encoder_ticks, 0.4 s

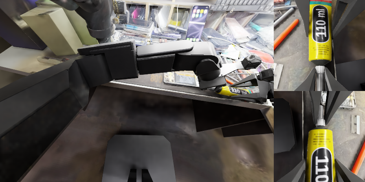R joints -22 93 40 -112 -45 47 12, 401 -345 21, 28 53 -80, 96 -19 21, 41. L joints 65 7 -82 85 66 -12 -56, 416 -273 26, -12 -67 -73, -98 18 -1, 13. Torso joints 80. Base. Camera 219 25 324, 51 0 -86, 2 -100 0
1796,3110,2501,779,1535,2582,2184,41,2793,2132,1119,3015,2796,1914,1415,13,80,0,0,2048

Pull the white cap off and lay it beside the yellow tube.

1797,3111,2502,778,1534,2580,2184,0,2787,2070,1125,3052,2799,1906,1426,0,80,0,0,2048
